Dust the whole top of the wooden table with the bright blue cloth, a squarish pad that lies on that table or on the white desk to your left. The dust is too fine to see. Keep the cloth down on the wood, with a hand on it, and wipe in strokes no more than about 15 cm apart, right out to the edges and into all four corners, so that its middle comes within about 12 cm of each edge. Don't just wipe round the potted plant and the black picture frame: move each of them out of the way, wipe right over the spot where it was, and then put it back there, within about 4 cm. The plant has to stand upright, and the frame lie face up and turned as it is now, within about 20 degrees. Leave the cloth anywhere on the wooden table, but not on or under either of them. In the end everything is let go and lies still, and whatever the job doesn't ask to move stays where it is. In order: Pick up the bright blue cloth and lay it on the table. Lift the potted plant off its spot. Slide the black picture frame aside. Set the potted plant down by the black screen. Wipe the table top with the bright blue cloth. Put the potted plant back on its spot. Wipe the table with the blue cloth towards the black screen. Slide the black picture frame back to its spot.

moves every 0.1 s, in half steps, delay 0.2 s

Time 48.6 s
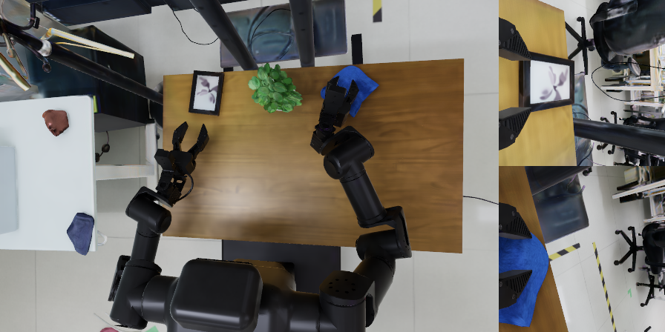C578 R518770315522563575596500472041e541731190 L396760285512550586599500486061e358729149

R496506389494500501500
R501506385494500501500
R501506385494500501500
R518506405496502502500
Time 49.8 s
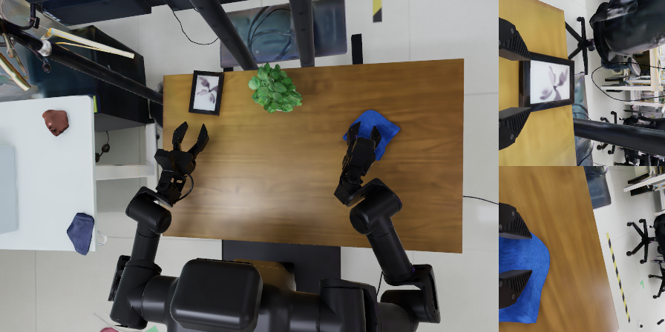C578 R544771280524565572595501468041e557723155 L396760285512550586599500486061e358729149

R618506489505508494500e510480467
R598504471504508496500
R580504452504506496500
R545506420502504496500
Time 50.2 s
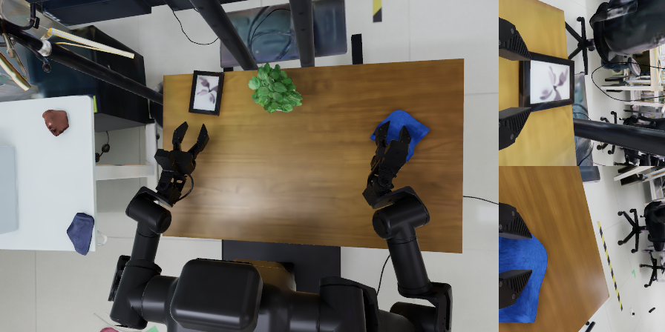C578 R565770278528561574593501464041e560717146 L396760285512550586599500486061e358729149

R524506396502504496500
R507506384
R507506380502502498500
R507506382e443442397
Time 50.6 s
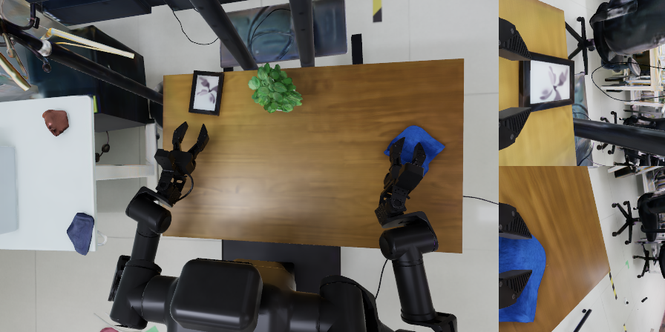C578 R571770261530558575593501462041e557709131 L396760285512550586599500486061e358729149

R507506382e438438405
R497504401500500500500
R487504418500496498500
R448504460500490498500
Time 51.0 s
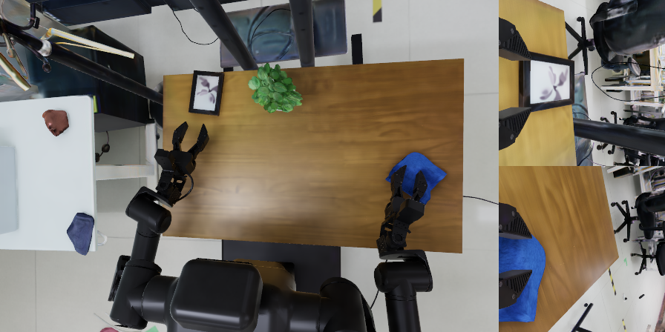C578 R572770240531556577593501462041e548699114 L396760285512550586599500486061e358729149

R418504493500486500500
R391504518500480504500
R383504525500476502500
R378502529500474502500
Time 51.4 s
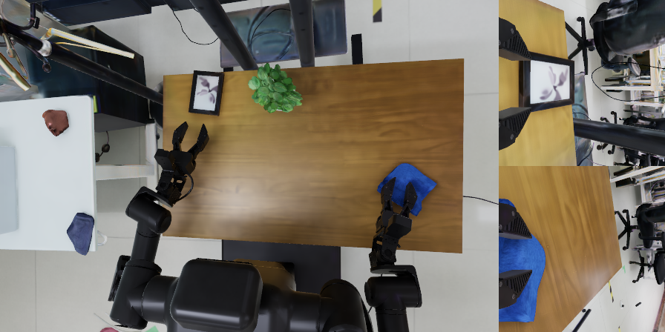C578 R560770237525556579596499470041e545695109 L396760285512550586599500486061e358729149

R378502529500472504500
R377502523500470504500
R376502514498470502500
R375502506498470502500
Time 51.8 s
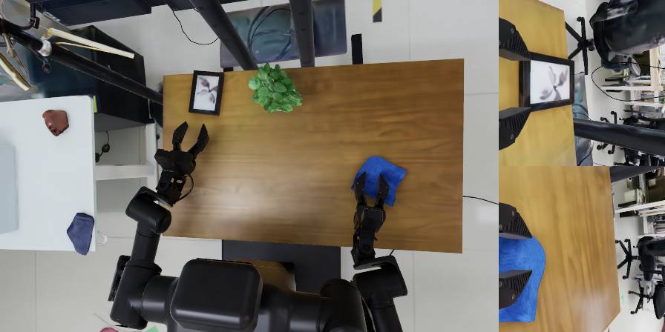C578 R537771242510556583599499489041e548697113 L396760285512550586599500486061e358729149

R373502500498468502500e508520519
R373502498498468502500e506522519
R376500496500468504500
R376500496500466504500
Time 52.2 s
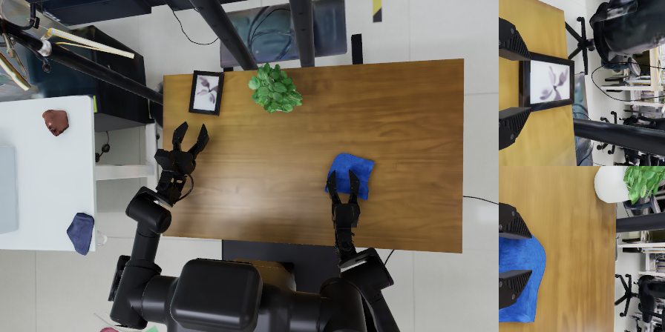C578 R514771243493557582600499509041e551702118 L396760285512550586599500486061e358729149

R376502496500466502500
R376500496500466502500
R376500494500466502500
R384500493500466502500
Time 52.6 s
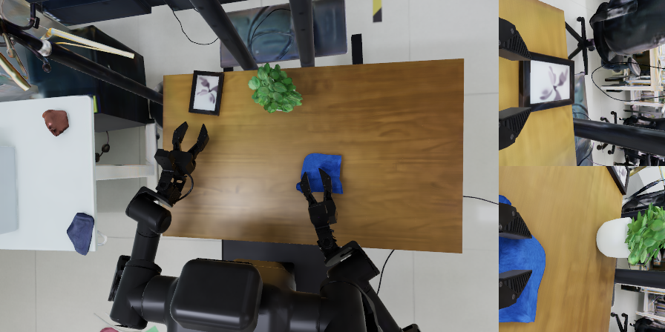C578 R490771243474556579595500531041e553708125 L396760285512550586599500486061e358729149

R388500494500466502500
R414500497502466500500
R432500497502466500500
R468500498500482498500
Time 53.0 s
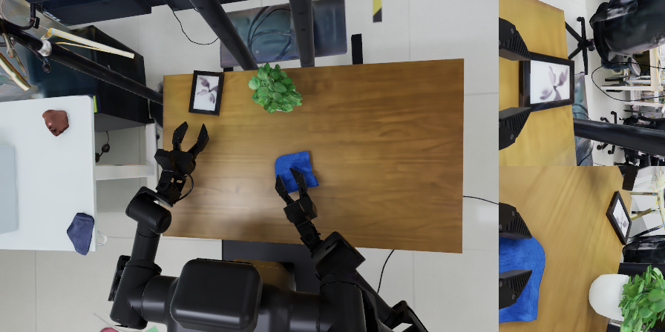C578 R468771242456556570585501553041e554715133 L396760285512550586599500486061e358729149

R490500501
hold
hold
hold
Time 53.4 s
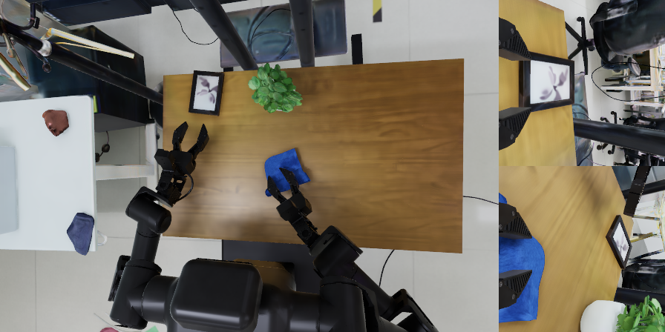C578 R465771242451556567581500559041e556717138 L396760285512550586599500486061e358729149

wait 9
R503476494502480500500
R503450488502462500500
R526448519504464498540
R534458542504472498540
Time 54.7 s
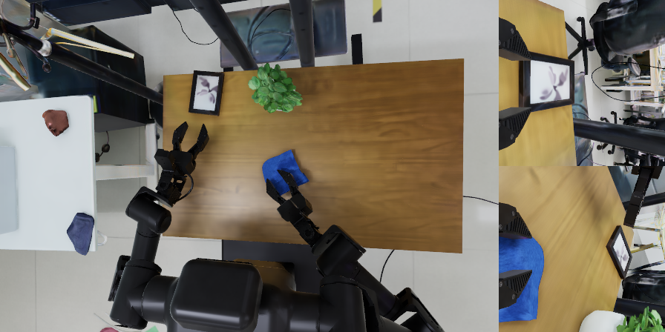C578 R464768239442557558571502570041e560715142 L396760285512550586599500486061e358729149

R557478585506484499540
R572492615508490501540
R584498634513496506529
R586498636517500512518
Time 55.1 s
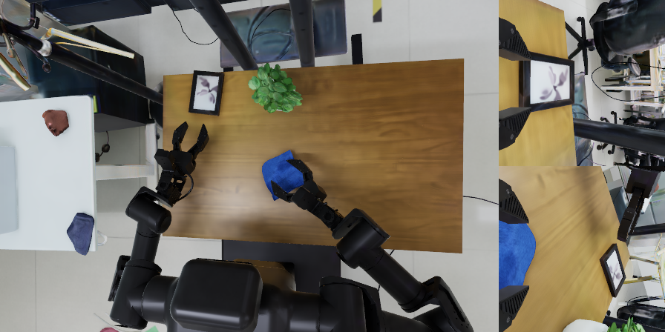C578 R472764250432556548559503581089e568711152 L396760285512550586599500486061e358729149

R588502634516504516507
R588500634516506516500
R563504626514506516500
R538508615514504516500
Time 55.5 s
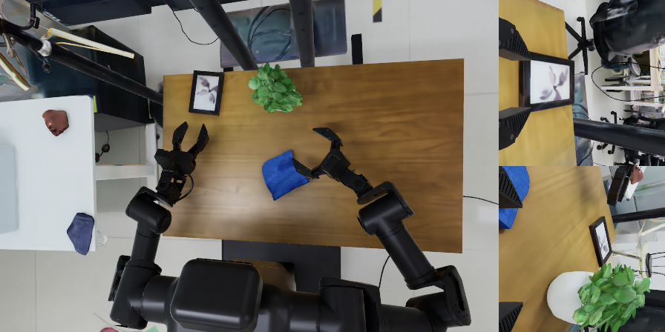C578 R488765275427544552558501581108e566716162 L396760285512550586599500486061e358729149

R490518591511502509500
R457526576506500505500
R444516552
R457510540
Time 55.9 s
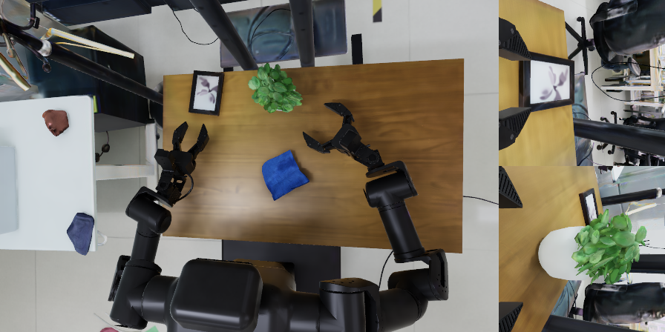C578 R489771293425536555559501580108e558724173 L396760285512550586599500486061e358729149

R479500522
R493494511
R501492506
R502494504
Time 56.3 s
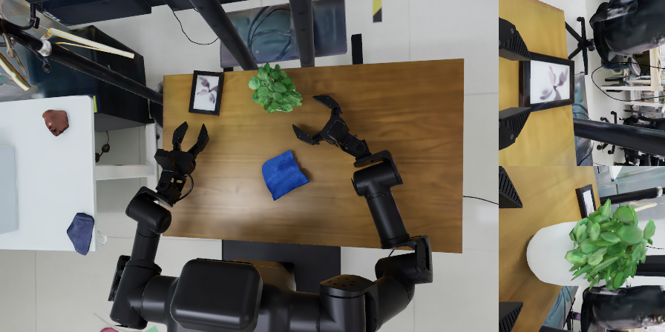C578 R483773297424535555559502581108e553727178 L396760285512550586599500486061e358729149

R500494504
R500494504
R500494504
R500496502
R502496502
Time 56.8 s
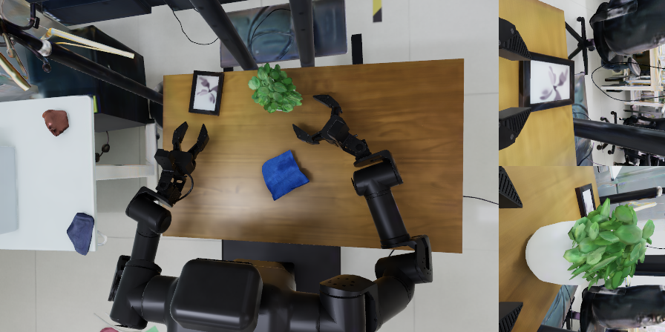C578 R483772298424535555559501581108e553727179 L396760285512550586599500486061e358729149

hold
hold
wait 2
R485508510 L530500487496518502480
R472518519 L559502474490536503480
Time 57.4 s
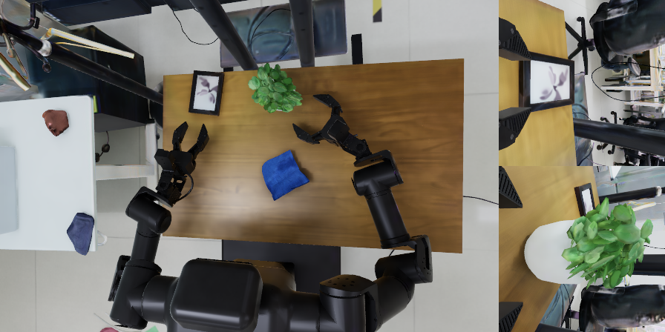C578 R483772298424534555559501581108e552728180 L396760285512550586599500486061e356729150

R459524526 L591500458487544505484
R457526527 L612496448489544507494
R459518528 L632496438489546505500
R461514524 L638496437491548505500
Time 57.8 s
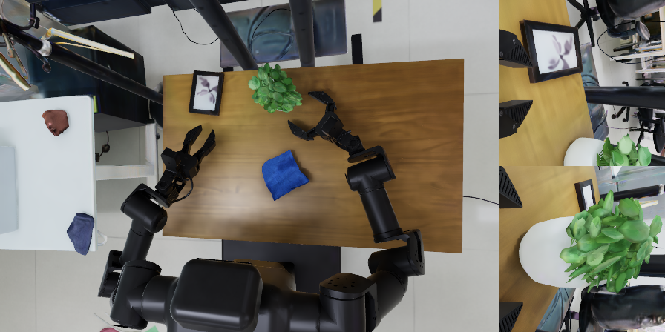C578 R477776303424534555559500581108e547730184 L413761276533558575591500459042e350726156

R465508524 L640496435493550505500
R467504523 L640496433496550504500
R469502523 L638496433498548504500
R470502521 L641498429498548504500
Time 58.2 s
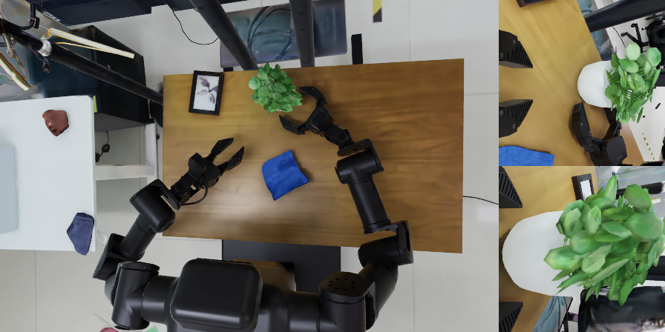C578 R470777308424534555559500581108e541731189 L440761263554563556572500431041e349727168

R468502521 L639494429498548502500
R470502521 L635496428500548500500
R472504519 L613502438500546500500
R474504517 L597506442500544502500
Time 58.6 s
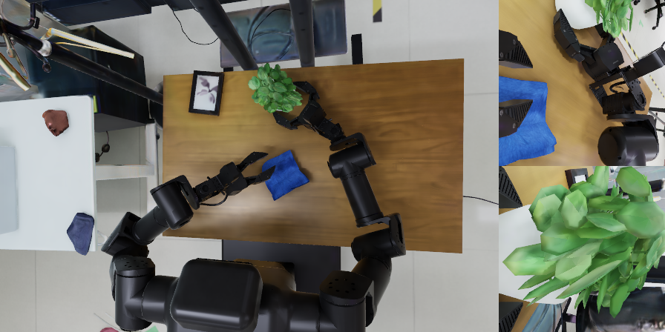C578 R464777312424534555559500581108e537732193 L468761249568565535545500411041e354729185

R483504510 L556518468502538502500
R494502503 L526530481500534502500
R500504500 L500530498500516504500
R500504498 L498512502
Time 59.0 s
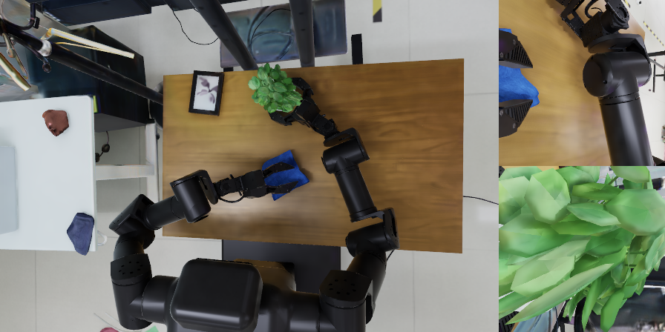C578 R461777314424534555559501581108e534732196 L481764240575565514518500402041e358729197

R500504498 L498504500
R500504498
R500504498
hold
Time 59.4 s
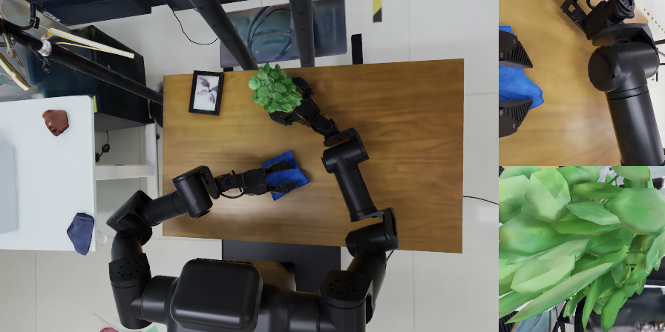C578 R461777314424534555559501581108e534732196 L481765240575565513517500401041e358727200

hold
R500502500500500498460 L496512504499508508500
R500502500500500498460 L493520505498516514500
R500500500500500500460 L486522517500520516500
R500500500500500500460 L477526524500518516500
R500500500500500500460 L468530535500516516500
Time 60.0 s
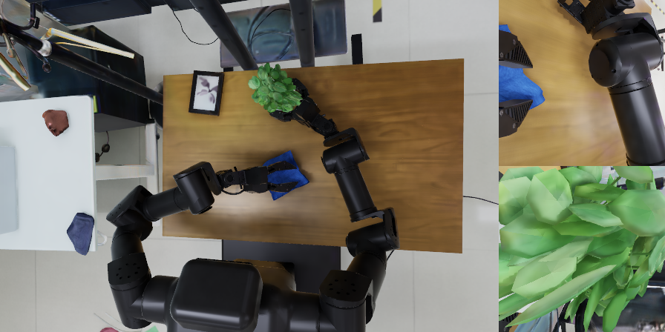C578 R461777314424535555559500581090e534732196 L481766240572569504506500400041e359724206

R500500500500500500460 L459536542500516518500
R500486500 L452538549500514516500
R500472500 L446542554502512514500
R500462502 L442542548499514512500
